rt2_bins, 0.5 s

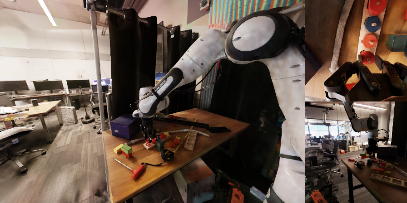R 592 94 51, -1 0 -100, -100 2 1, 36. Camera 135 471 457, 71 -66 -24, -69 -72 -3

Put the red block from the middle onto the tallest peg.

0 128 128 116 128 128 128 255
